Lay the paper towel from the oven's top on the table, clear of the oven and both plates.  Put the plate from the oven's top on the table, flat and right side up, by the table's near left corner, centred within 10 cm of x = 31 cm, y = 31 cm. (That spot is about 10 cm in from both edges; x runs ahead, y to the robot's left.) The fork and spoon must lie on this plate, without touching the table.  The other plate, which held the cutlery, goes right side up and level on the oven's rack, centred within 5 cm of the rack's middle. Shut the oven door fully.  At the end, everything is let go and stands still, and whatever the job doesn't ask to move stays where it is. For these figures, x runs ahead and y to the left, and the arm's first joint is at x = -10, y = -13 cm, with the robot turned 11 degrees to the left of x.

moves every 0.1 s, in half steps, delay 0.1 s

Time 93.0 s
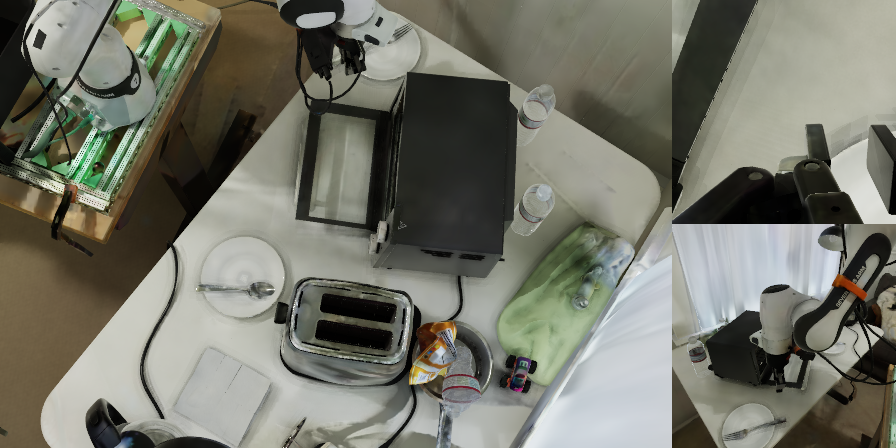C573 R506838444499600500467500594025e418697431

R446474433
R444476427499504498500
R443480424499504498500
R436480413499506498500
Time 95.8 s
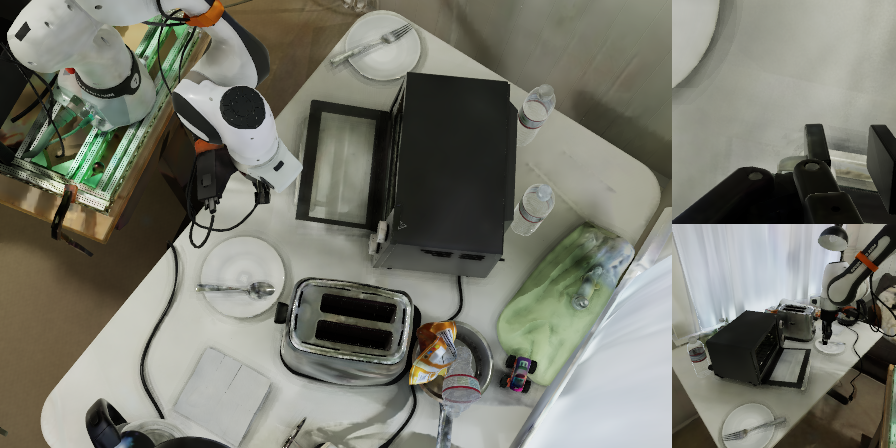C573 R464831373500600501492499600025e393690427

R461498421
R462502418498502501514
R464506413499502503514
R462508403499504503511
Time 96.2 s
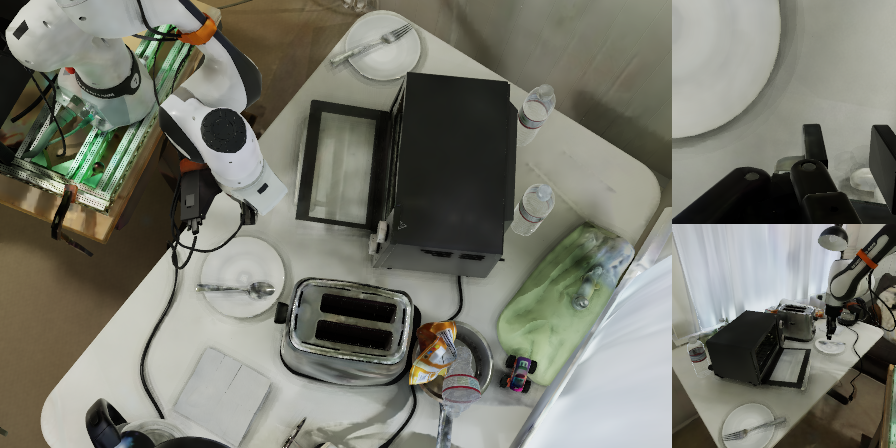C573 R459830362501600501495499600032e393690425

R468510418
R469512413499502503510
R468514412499502503511
R467512403499502503509
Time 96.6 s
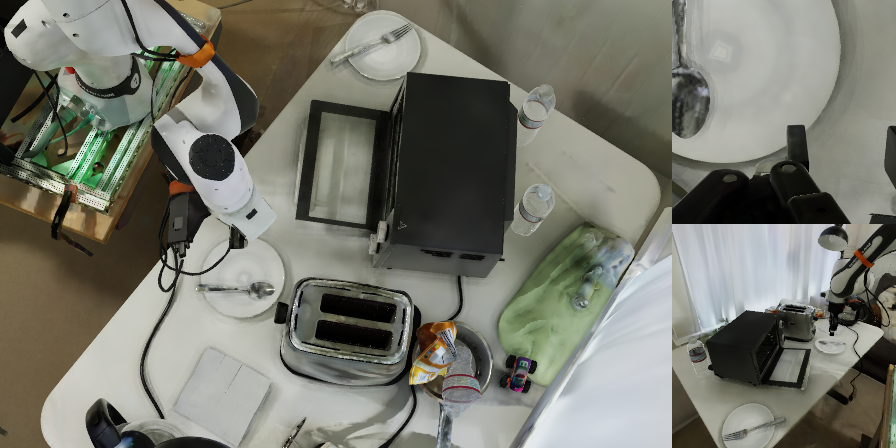C573 R455830351501600500499500600045e395691421

R470512417
R474512422501502502510
R478512433500502500510
R481510441500502500508
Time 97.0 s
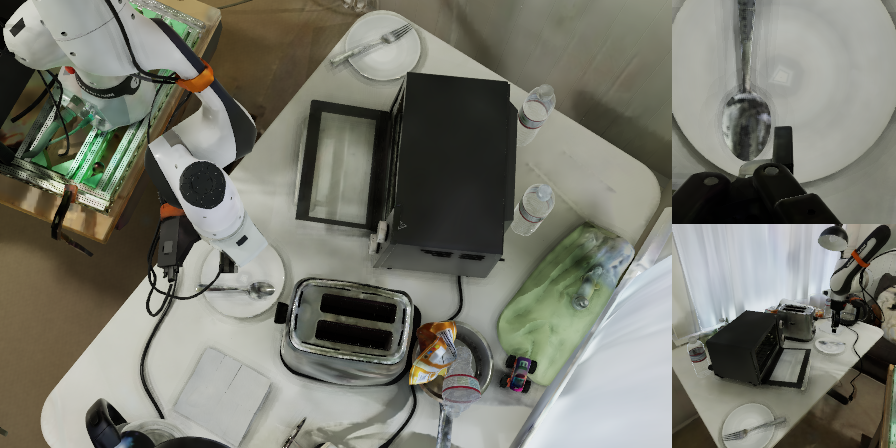C573 R451831340500600500501500600055e398692416

R484510446
R485508455
R487508460
R487508466502500499500
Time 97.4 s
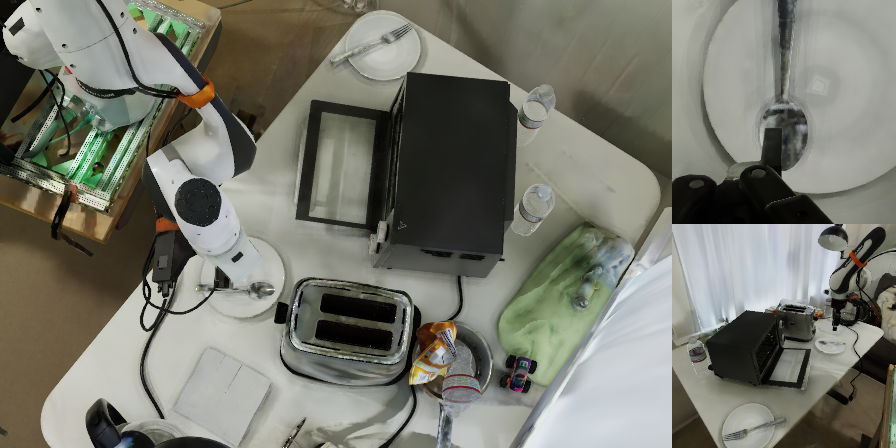C573 R450831334499600499503501600059e400694413

R486508469
R486508469
R486508469
R488506475
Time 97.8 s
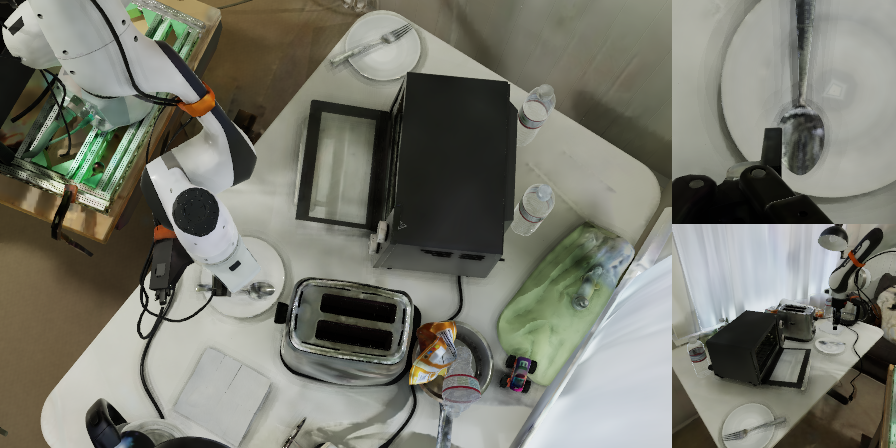C573 R449831331499600500504500600059e401694411

R490506480
R492506484
R491506488
R491506488
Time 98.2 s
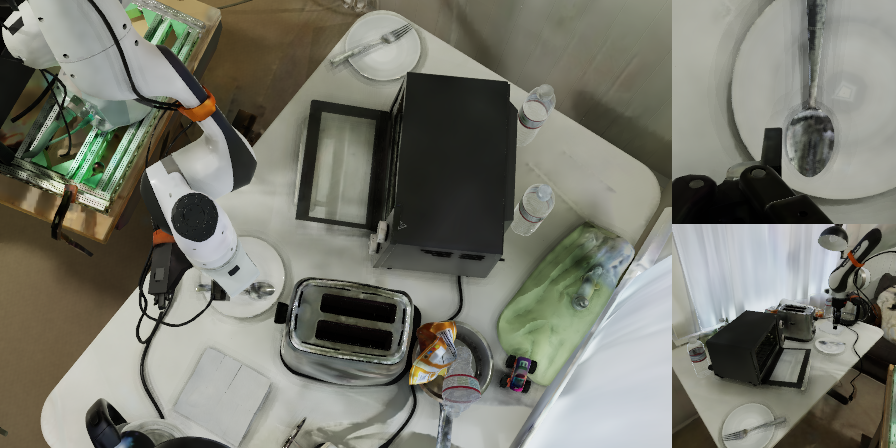C573 R448831329499600500504500600059e401695410

R492506490
R495504493
R499502496
hold
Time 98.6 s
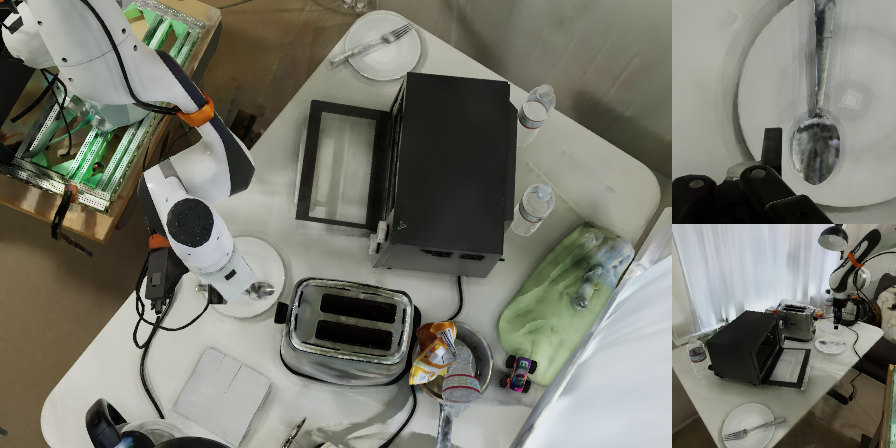C573 R447832328500600500503500600059e401695409

hold
hold
hold
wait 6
R500530500500502500490
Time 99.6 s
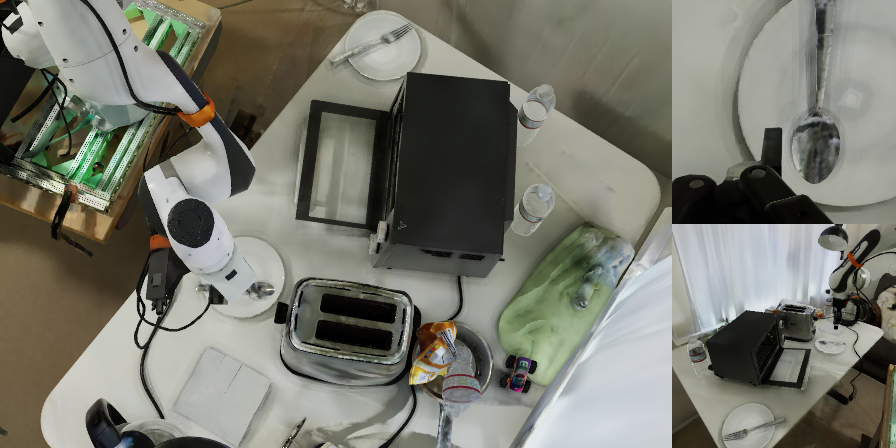C573 R447832328500600500503500600059e402695409

R500560500500504500490
R501586502500504500492
R499604503498502501490
R497602503498502501490
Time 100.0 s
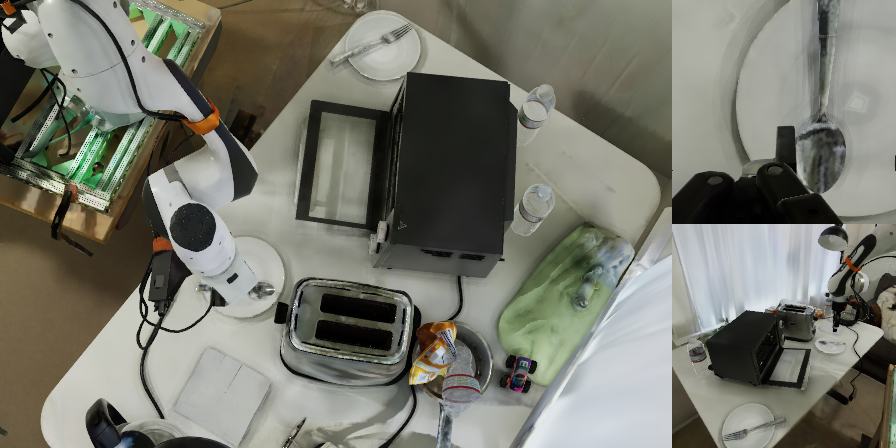C573 R448839328500600500505500600048e405697406

R496590501498500501492
R498572501
R497556499500500500491
R499544496500500500491
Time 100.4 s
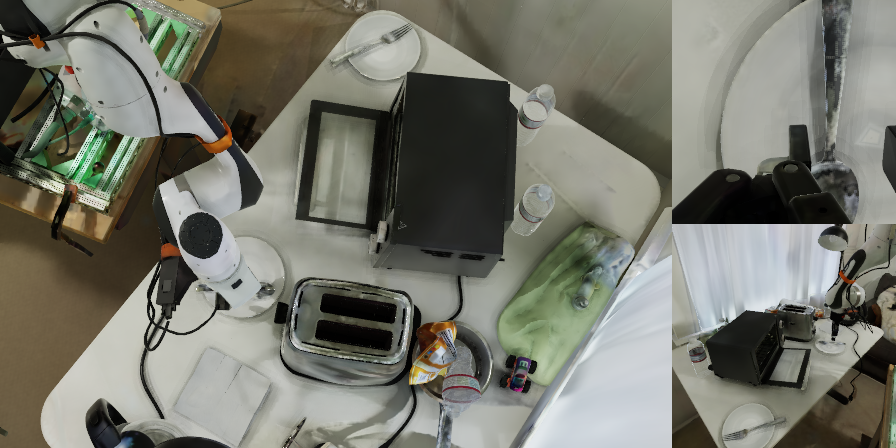C573 R447852329500600500506500600038e410702399

R500536496500498500493
R502530493
R503526492
R503524492
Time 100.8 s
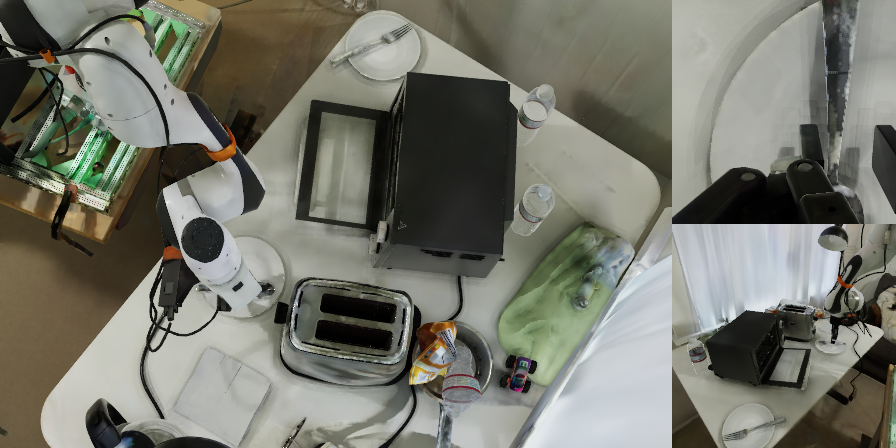C573 R447857329499600501506499600029e413705396

R502524493
R502524495
R502518495
R502514495
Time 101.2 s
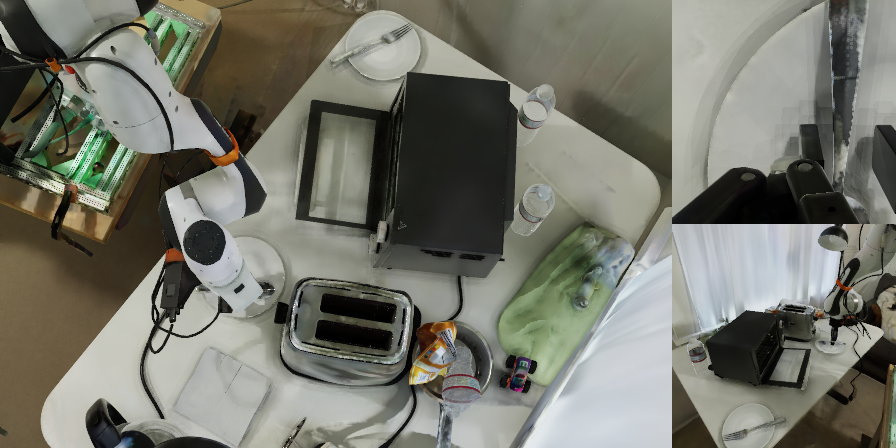C573 R447860329499600501506499600029e414706395

R502508495
R502504493
R500504494
R500502496
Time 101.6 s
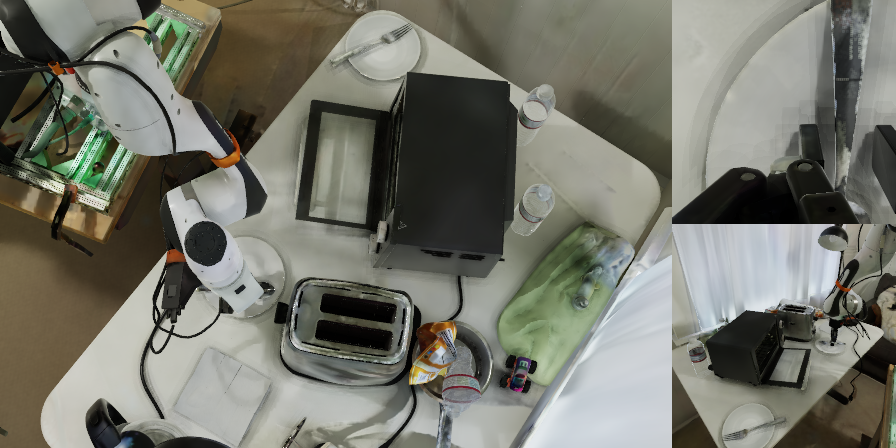C573 R447860329499600501506499600029e414707394

R500504496
hold
hold
hold
